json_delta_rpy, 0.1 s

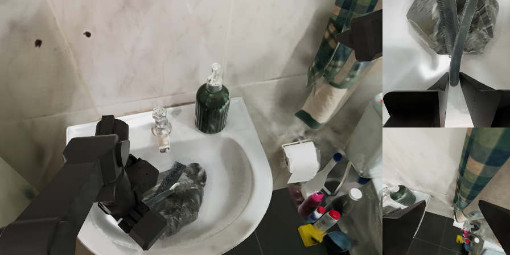R 351 -314 264, 73 -1 -69, -1 -100 -1, 86. L 340 165 -17, -6 1 -100, -93 -37 5, 14. Camera 131 131 579, 48 -26 -84, -47 -88 0

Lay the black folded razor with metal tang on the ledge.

{"left": {"position": {"x": 5.3, "y": 1.5, "z": 3.2}, "rotation": {"roll": -0.2, "pitch": -0.6, "yaw": -0.5}, "grip": 0.07}}
